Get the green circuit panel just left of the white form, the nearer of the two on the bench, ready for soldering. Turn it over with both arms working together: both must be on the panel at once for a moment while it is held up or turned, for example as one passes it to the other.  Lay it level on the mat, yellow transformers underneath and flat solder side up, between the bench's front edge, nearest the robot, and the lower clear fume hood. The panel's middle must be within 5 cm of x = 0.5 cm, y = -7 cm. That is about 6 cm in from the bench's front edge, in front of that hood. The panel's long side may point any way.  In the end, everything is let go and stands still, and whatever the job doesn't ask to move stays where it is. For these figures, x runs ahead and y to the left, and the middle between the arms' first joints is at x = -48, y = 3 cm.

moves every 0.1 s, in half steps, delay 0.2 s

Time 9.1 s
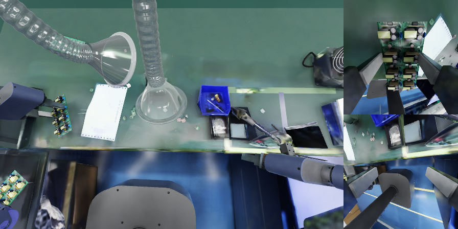C576 R555634249452586519585550486090e568636188 L389652291540591507584460536063e357628212

R445460501511508532500 L559462476507510465490e504516475
R445460501511508532500 L559462476507508465490e499516475
R445460501511508532500e462510474 L557460477508508466490
R448462501511508530500e468512466 L557460475508510466490
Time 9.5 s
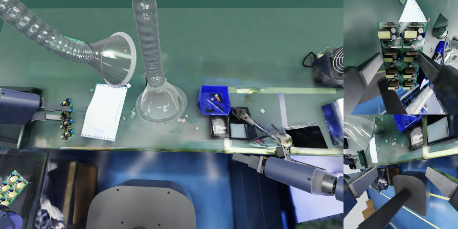C576 R544626249436571529570569485090e558637186 L402644286563577508573437527063e361630207

R449462499511508530500 L559460476508510466490
R446460500509508531500 L558460478507508465490e500516469
R446460500511508532500 L559460476507508463490e494518468
R448462501511508530500e604534358 L557462475508510466490
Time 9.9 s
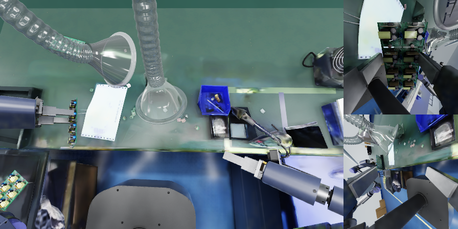C576 R533616250423551539550585487090e554640176 L415635281582557507555419518063e364633201

R450466497510508530500e632520347 L557460475508510466490
R449466494508508529500 L559458476507510463490e504512471
R452464498510510530500 L557458477507508465490e492514471
R451466495510508530500e579480397 L555462476507508465490
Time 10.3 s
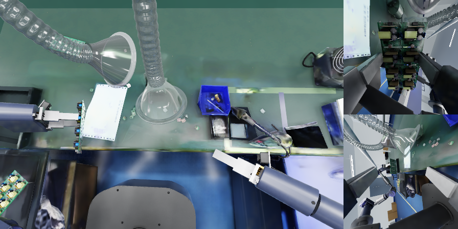C576 R522607251417528548528596492090e569643152 L428625276594533504532406508063e366635195

R454470494508508529500 L552464477507510465490
R457472496508508529500e447500437 L547466479507510465490e498506481
R468476497506508523500 L534474486506506474490e480510487
R479484501504506518500 L521486490504504484490
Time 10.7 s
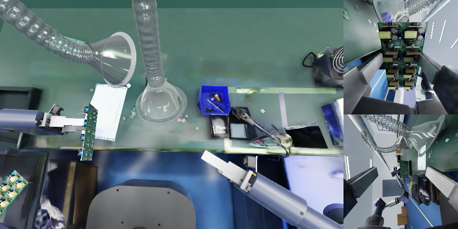C576 R513600250417506555507600499090e578641135 L439617271600507499507400502063e367637190

R491492500502502510500 L509492496500502491490
R496496498 Le491502500
Le490502502
hold
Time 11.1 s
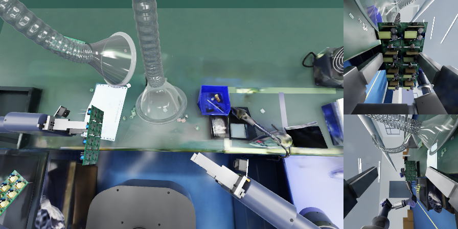C576 R509598250417498556499600501090e569641130 L441615270600500497500400500063e365638188

hold
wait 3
R482512513499502502500e485502503
R432544542496504503500e439508509
R356572562494504504500e387510519
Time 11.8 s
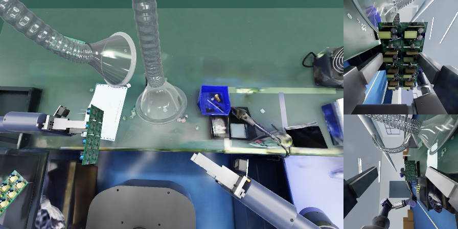C576 R509599251418498557498600501090e564642130 L441615270600500497500400500063e365638188

R287574558e354502522
R254554530499496497500e354490522
R261522502504492493500e371482520
R344502490505492494500e421484514
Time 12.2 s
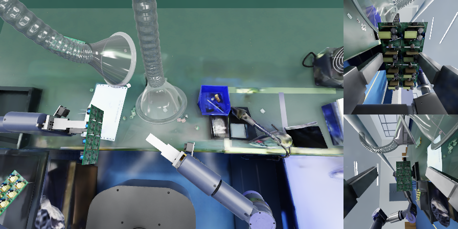C576 R469615262419501558499600497090e545642133 L441615270600500497500400500063e365638188

R432494492e468492506
R487498500
R500500500
hold
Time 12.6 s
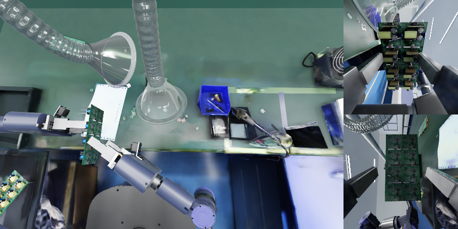C576 R448614260416501555501600500090e532640135 L441615270600500497500400500063e365638188

hold
R496500500
R493500501
R493500501502502501500e539512511
R494500499e551516515
R495502497
R494502499
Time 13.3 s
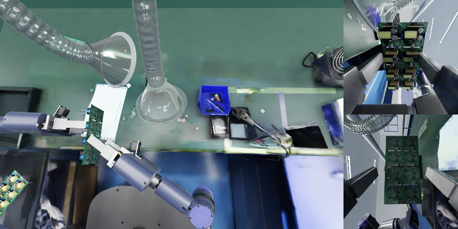C576 R447615260417501556501600501090e535641136 L441615270600500497500400500063e365638188

R496500500e528508512
R497500501e535510515
R497502501
R496500498
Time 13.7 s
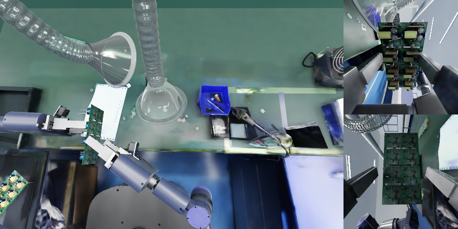C576 R446615260417500556501600501090e539642138 L441615270600500497500400500063e365638188

R495500497
R496500500500502500500e521506508
R496500500e526506511
R496500500
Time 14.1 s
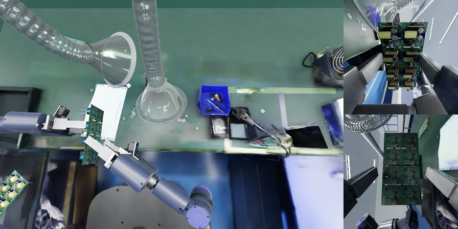C576 R445615260417500556500600500090e541643139 L441615270600500497500400500063e365638188

R496500500
R496500500
hold
R497500501502500501460e516504508
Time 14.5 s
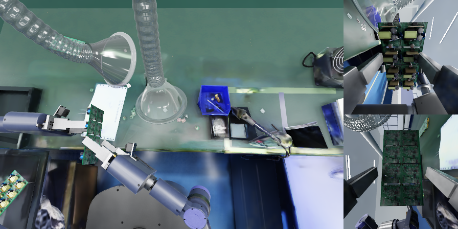C576 R444615260418500557501600501090e544644141 L441615270600500497500400500063e365638188

R497500501502502501460e520504510
R500500500500500500460
R500498500500500500460
R500498500500500500460
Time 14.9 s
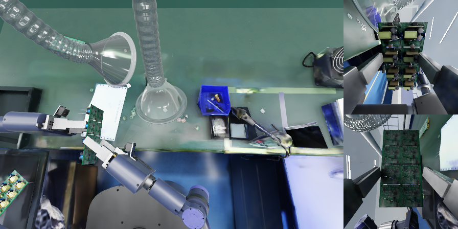C576 R443615260418500557501600502078e545644141 L441615270600500497500400500063e365638188

hold
hold
L500500500502500501528
L500500500500500500528
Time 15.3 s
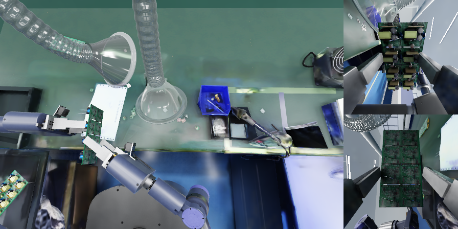C576 R443615260418500557501600501078e546644142 L441615270600500497500400500063e365638188

L500502500500500500519
hold
hold
hold
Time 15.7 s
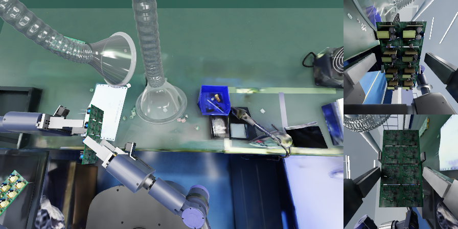C576 R443615261418500557501600501078e546644142 L441615270600500497500400500090e364638189

R502508501500500496490 L493500501
R503514499500500491490 L484500501
R504520500499500484490 L478500500e457506505
R504524500499500479490 L475500501e448508505
R507528499499500475490 L472502502
R507528499500500473490 L475502501
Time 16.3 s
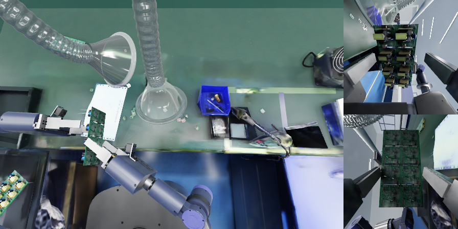C576 R444620260418510556512599500078e545644143 L437616270600500497500400500090e360639189

R506526501500500473490e497500519 L479502501
R507524499499500475490e500502522 L484500501e467502503
R509524500500500473490 L493500501e467502503
R509526500500500473490 L498504499
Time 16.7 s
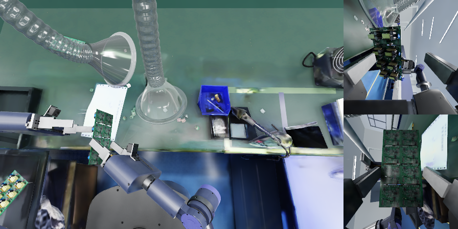C576 R446626260422526557531595499078e542644145 L433615271600500497500400500090e355640189

R511524501500500473490
R511524501500500473490
R511524501499500475490e502500535 Le480500503
R511522501499500475490e504500540 Le478500504
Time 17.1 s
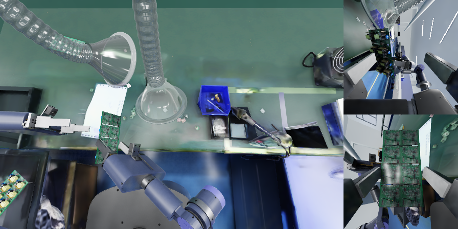C576 R448632260429542556550586499078e541644150 L432616271600501497501400500090e351640189

R513522505500500473490
R514524503500500473490
R514522503500500473490
R514522503500500473490
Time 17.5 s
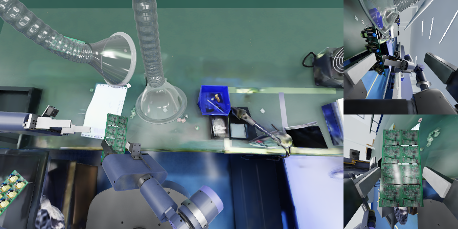C576 R451638260438556556566575498078e540643157 L433615270600500497500400500090e349640189

R514522503499500475490e501496547 Le480500503
R513522505497500474490e503494551 Le480500503
R519522507498500472490
R517518506500500473490
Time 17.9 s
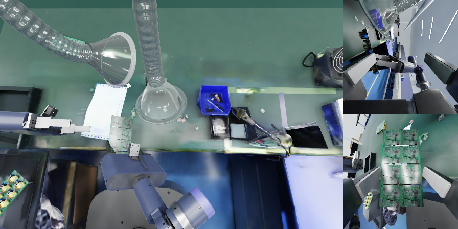C576 R453642260450567555579561498078e538642164 L432615270600500497500400500090e348640189

R517518506500500473490
R517518506500500473490
R517518506500500473490e499490547
R517518506500500473490e501488547
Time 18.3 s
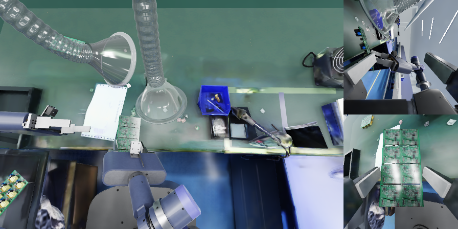C576 R458647261465576555590544496078e536640172 L432615270600500497500400500090e347640189

R521520506500500473490 Le485498503
R521518508500500473490 Le485498503
R521516508498500472490
R519514507497500474490
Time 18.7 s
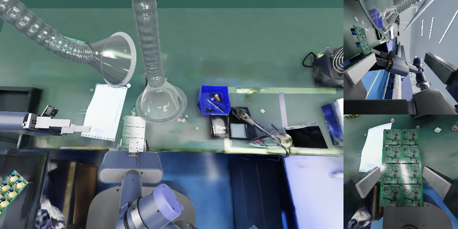C576 R462651263481582554597525496078e534638180 L432615270600500497500400500090e346640189

R520514510498500477490e498486539
R520514510500498478490e502486539
R521514511502500483490
R521516511500500491490
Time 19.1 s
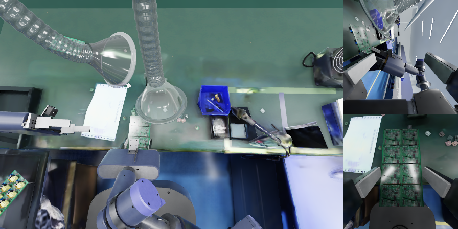C576 R466655264496585553600507497078e533636186 L432615270600500497500400500090e345640190

R522516509499500493490
R521514511
R521516511
R522516509
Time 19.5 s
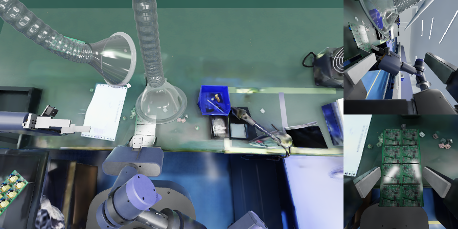C576 R470658266501585553600501497078e535635188 L432615270600500497500400500090e345640190

R522516509
R521516511e528504503 Le489498504
R521516511 Le489498504
R518514509
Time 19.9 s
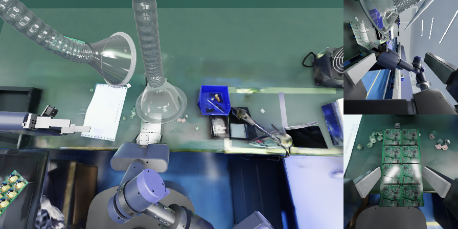C576 R475661268501585553600501497078e539636188 L432615270600500497500400500090e345640190

R512512506
R509510505
R505510503
R504508502
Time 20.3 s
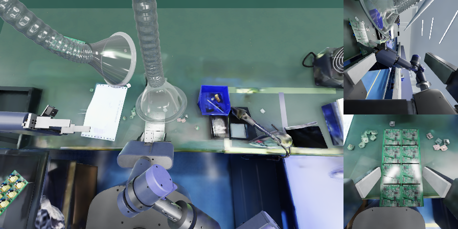C576 R478663270501585553600501497078e542637188 L432615270600500497500400500090e344640190

R502504501
R502504501
R500504500
R500506500
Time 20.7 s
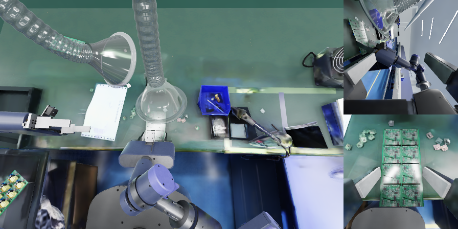C576 R478664270501584554600501497078e543637188 L432615270600500497500400500090e344640190

R500506500
R502504501
R500504500
R500504500500500500514
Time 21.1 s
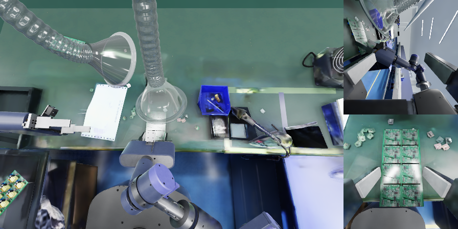C576 R478665270501584554600501497078e543637188 L432615270600500497500400500090e344640190

R500502500500500500513
R500500500500500500509
hold
hold
